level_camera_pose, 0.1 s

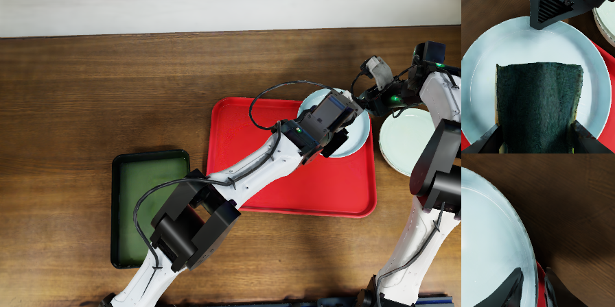R 334 853 474, -44 85 31, 79 19 58, 16. L 233 798 379, 47 73 50, 67 8 -74, 39. Camera 898, 0 93 36, 100 0 0
R583713368456585531579519558016 L558700345547573550567508426039

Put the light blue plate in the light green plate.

R584714368458585531579519558016 L558699346546573551567509427028
